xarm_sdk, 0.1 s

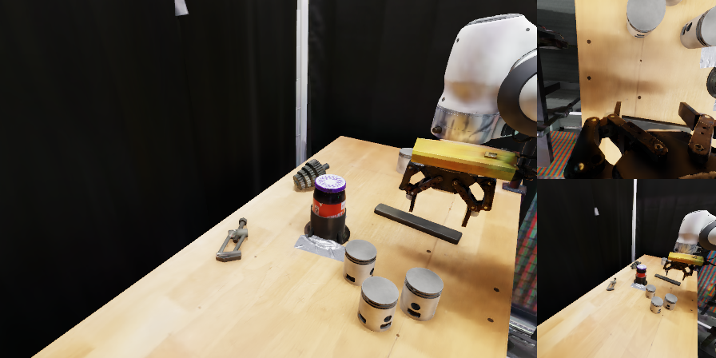R 462 18 103, 0 0 -100, 100 9 0, 88. Camera 412 612 475, 53 -69 -48, -80 -60 -3
arm.set_servo_cartesian([462.1, 17.5, 103.4, 179.9, 0.0, 94.9])
arm.set_gripper_position(850)

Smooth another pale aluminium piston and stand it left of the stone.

arm.set_servo_cartesian([465.2, -16.0, 103.4, 180.3, -0.3, 97.3])
arm.set_gripper_position(847)
